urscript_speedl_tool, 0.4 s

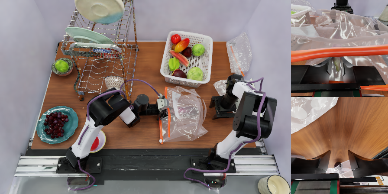R 364 932 435, 3 100 -1, 3 -1 -100, 64. L 147 929 435, 99 13 10, 10 1 -99, 25. Camera 954, 1 87 49, 100 -1 0

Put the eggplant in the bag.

speedl(in_tool([0.000, 0.000, 0.000, 0.00, 0.00, 0.00]), a=5) # right
rq_move(65) # right
speedl(in_tool([-0.002, 0.000, 0.000, 0.00, -0.01, -0.02]), a=5) # left
rq_move(134) # left
